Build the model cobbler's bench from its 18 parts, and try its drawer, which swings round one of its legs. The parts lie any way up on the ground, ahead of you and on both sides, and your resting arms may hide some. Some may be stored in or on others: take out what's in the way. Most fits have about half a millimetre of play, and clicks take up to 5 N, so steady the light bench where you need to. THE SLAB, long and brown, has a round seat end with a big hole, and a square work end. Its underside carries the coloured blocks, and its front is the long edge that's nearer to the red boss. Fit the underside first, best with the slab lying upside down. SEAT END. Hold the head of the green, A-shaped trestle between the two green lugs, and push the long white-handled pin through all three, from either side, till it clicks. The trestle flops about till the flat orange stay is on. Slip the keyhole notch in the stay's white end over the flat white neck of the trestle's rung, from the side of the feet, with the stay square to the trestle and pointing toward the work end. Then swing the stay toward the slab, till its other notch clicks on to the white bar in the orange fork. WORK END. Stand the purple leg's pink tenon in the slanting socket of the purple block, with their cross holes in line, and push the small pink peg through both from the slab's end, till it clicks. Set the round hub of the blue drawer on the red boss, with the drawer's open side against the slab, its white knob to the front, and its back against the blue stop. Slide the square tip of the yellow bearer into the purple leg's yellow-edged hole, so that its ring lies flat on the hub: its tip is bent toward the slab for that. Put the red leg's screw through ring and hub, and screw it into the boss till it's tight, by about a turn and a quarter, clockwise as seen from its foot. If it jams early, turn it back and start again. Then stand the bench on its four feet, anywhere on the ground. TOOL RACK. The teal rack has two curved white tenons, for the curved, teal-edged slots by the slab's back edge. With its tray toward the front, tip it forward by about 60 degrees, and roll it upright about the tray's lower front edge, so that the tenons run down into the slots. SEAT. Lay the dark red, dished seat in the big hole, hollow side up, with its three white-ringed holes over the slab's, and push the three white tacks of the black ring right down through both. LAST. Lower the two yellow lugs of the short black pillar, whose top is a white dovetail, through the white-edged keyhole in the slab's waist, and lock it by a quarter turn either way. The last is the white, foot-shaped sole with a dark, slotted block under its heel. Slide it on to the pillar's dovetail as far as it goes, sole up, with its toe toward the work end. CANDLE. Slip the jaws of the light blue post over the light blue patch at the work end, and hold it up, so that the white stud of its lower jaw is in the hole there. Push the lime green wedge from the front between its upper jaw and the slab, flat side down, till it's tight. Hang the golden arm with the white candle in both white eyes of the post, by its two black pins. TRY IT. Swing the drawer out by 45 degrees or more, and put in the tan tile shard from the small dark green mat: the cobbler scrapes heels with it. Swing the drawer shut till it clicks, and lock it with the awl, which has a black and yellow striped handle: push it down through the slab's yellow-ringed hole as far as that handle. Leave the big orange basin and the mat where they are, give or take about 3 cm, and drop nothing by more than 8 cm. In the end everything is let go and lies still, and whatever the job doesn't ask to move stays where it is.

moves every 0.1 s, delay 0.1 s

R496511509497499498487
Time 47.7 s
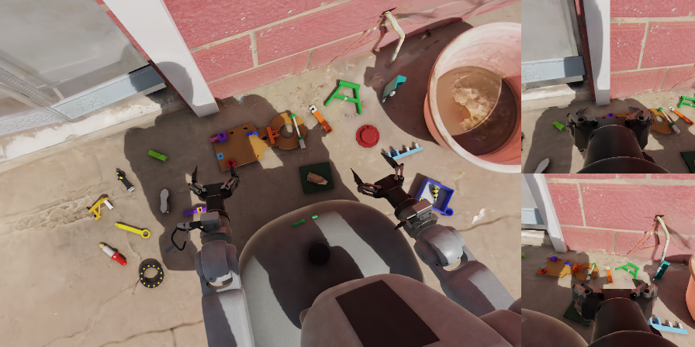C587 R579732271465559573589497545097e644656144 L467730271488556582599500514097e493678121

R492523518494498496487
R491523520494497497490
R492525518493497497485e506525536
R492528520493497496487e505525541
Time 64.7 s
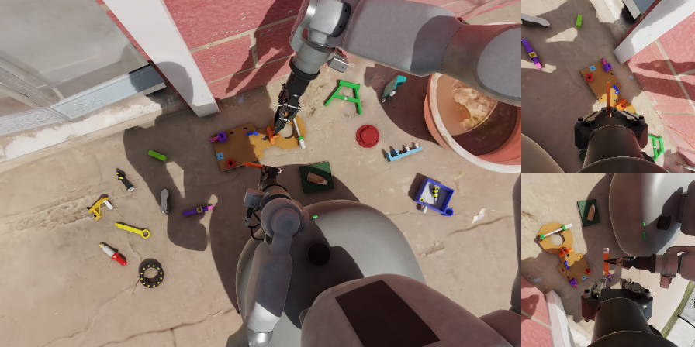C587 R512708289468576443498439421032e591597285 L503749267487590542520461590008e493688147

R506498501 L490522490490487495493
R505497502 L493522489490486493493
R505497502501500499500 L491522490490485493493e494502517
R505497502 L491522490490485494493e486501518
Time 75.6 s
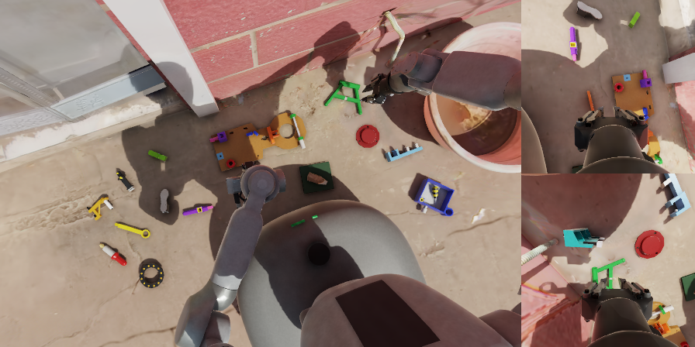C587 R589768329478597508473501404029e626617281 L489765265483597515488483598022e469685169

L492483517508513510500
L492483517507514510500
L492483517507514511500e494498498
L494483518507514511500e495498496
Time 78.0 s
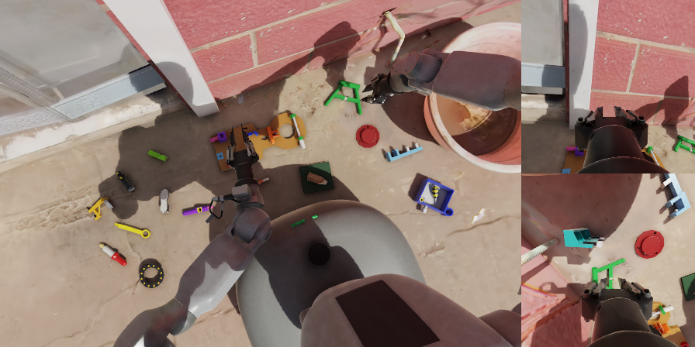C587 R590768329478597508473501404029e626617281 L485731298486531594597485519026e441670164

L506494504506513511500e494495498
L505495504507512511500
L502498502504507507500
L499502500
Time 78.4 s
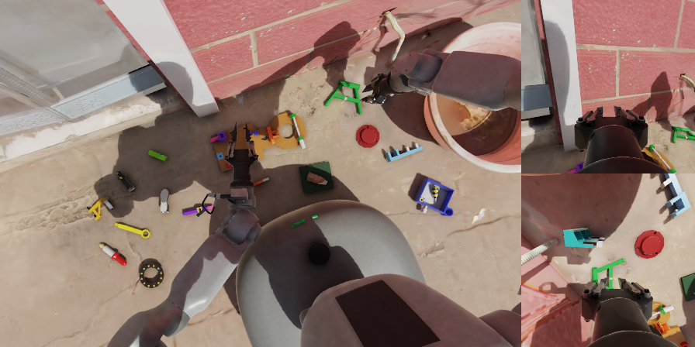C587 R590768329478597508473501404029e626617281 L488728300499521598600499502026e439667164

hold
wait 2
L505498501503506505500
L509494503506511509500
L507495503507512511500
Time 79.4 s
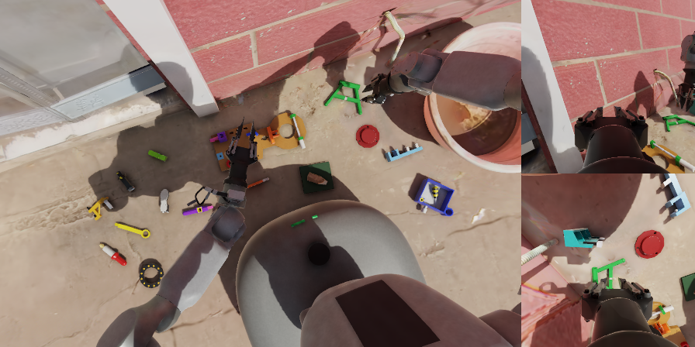C587 R590768329478597508473501404028e626617281 L494724301521509597595521477026e435664168

L511497501507513511500
L512497501507512511500e500500505
L513497500507512511500e501501505
L514497500507512510500
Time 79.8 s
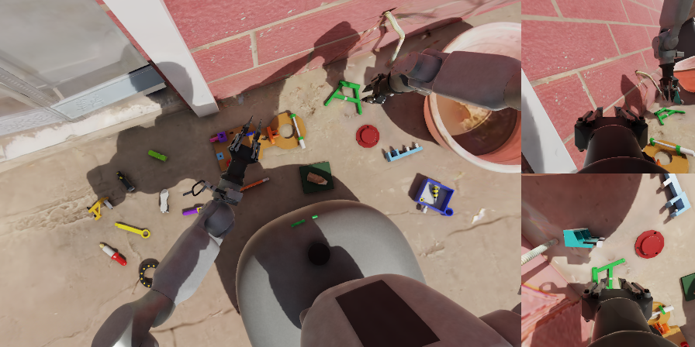C587 R590768329478597508473501404028e626617281 L500723301539504592584539463026e434663171

L514497501507513510500
L517497500507513511500
L517498499507512511500
L519498497507513510500
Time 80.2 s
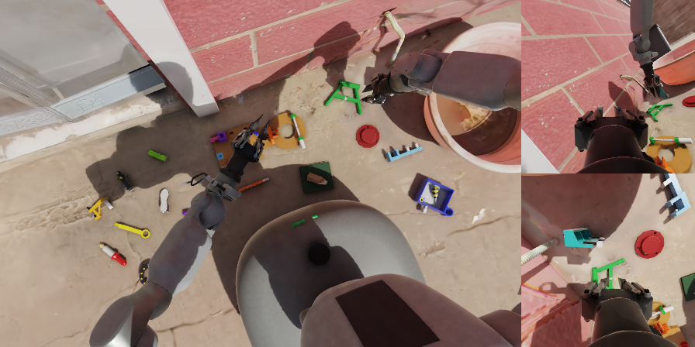C587 R590768329478597508473501404028e626617281 L507721301555502584569556454026e434662175

L519499497507513510500
L519499498507513511505
L521499497507513511505
L521499496507513510500
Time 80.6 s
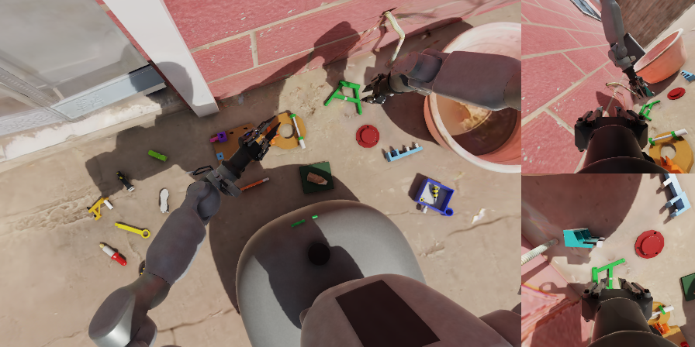C587 R590768329478597508473501404028e626617281 L515721299570504572549570449029e434661180

L522500495507513510500
L523500495507513511500
L524499494507513510500
L526499493508514510500
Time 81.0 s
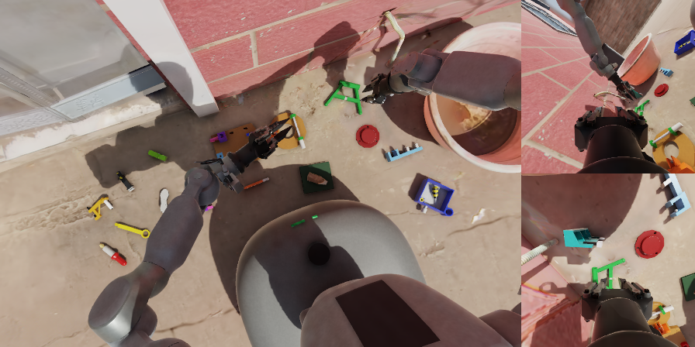C587 R590768329478597508473501404028e626617281 L524721297581509558527582449031e435660186

L527501493508514511500
L527501493507513511500
L528501492507513511500
L529500491507513510500e501488525
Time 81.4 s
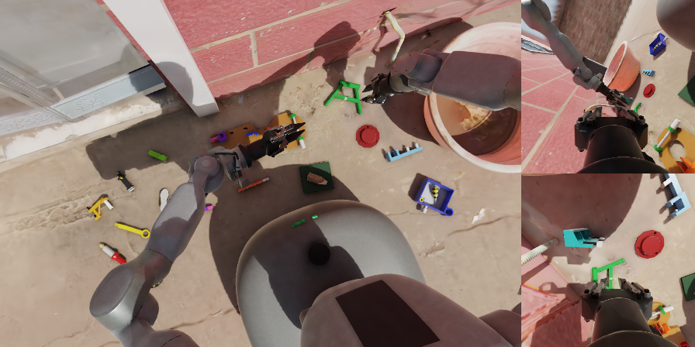C587 R590768329478597508473501404028e626617281 L534722293589517542503590456031e436658193

L529500491507513509500e501486527
L529502489507514510500
L531502488507513510500
L529501490506512509500
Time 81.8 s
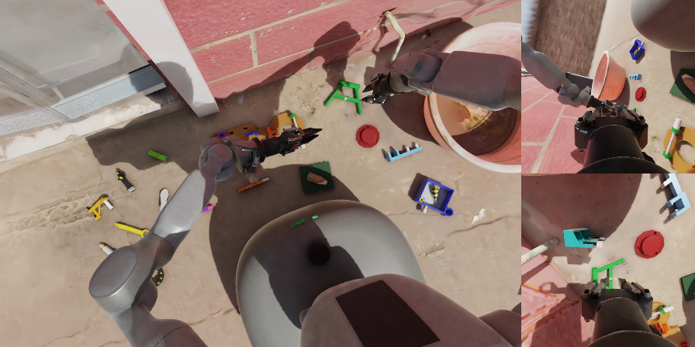C587 R590768329478597508473501404028e626617281 L545723290592528528482593467031e437654202

L526500490505510507500e505488522
L520500492505509506500e504486522
L512501494503506504500
L510501496502504503500
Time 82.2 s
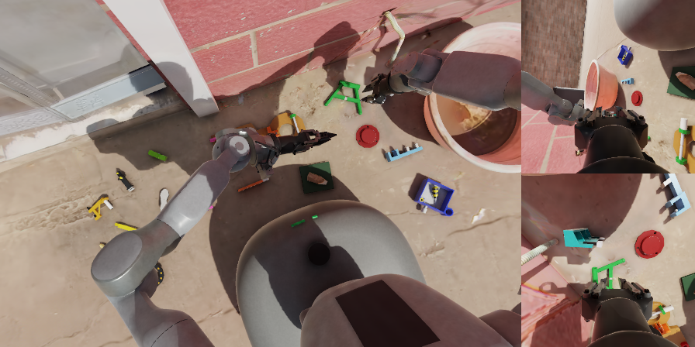C587 R590768329478597508473501404028e626617281 L554724287592535518469592477031e439650210

L510502495502504503500
L512499495502504503500e503489515
L510499496502504503500e502486516
L509499495501504502500
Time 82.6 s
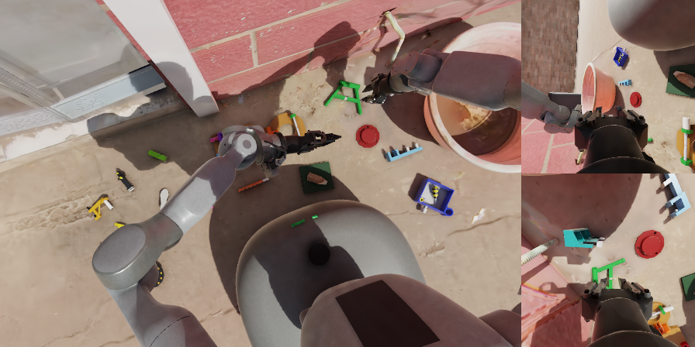C587 R590768329478597508473501404028e626617281 L557724285591539514464591481031e440648214

L509501495501504502500
L508501495502504502500
L507500497501503502500e503489512
L504500498e501490510
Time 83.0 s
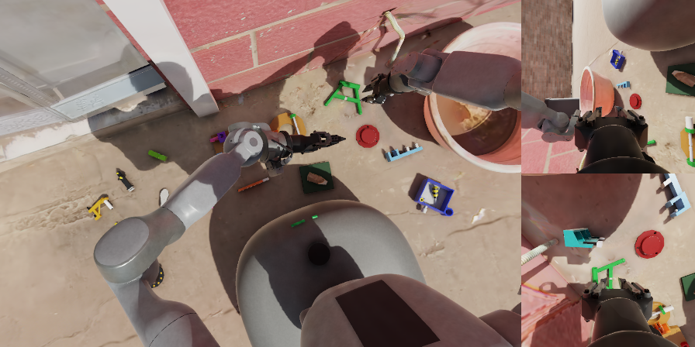C587 R590768329478597508473501404028e626617281 L560725284590542511460590485031e441646217

L503499498
L501499498
L502499499
hold
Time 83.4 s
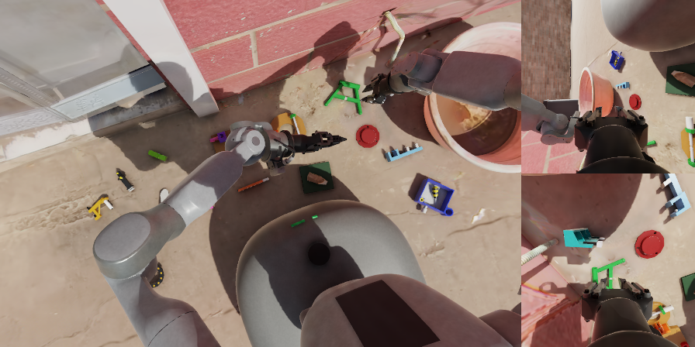C587 R590768329478597508473501404028e625619281 L561725284590543510459590485031e442644219

hold
R496515502
R493530503
R493524502
R492519506
R492521508
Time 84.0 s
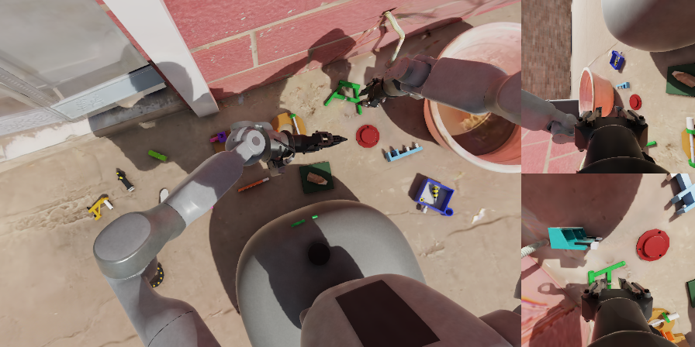C587 R588777329478597507473501404028e621626280 L561725284590543510459590485031e442644219

R493523503
R493518504
R495511506
R495509504
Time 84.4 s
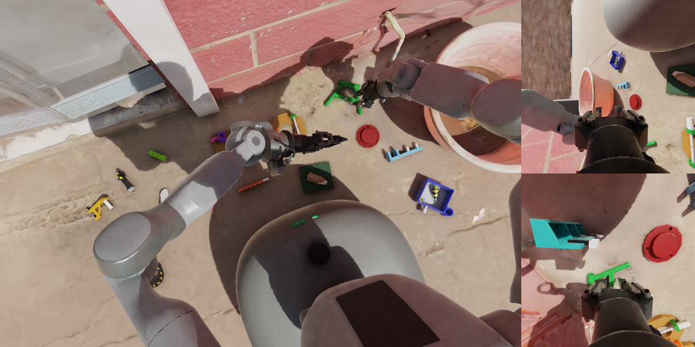C587 R586786330478597507473501404028e617635279 L561725284590542510459590485031e442644219

R496504503500499500472
R497501502500499500472
R498501500500500500482
R499500501500500500489
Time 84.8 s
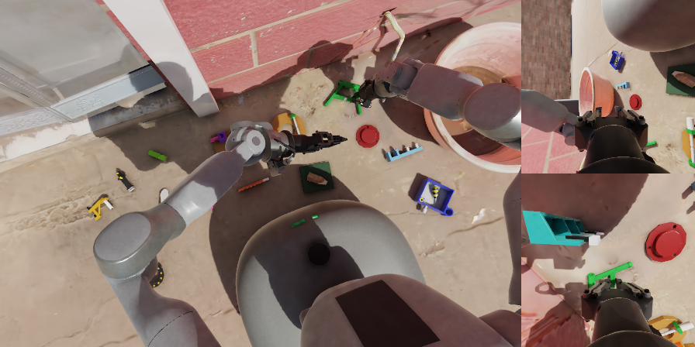C587 R586787331478597507474501404012e615637278 L561725284590542510459590485031e442644219

R499500501500500500489
R499500500500500500489
R500496500
R500491500
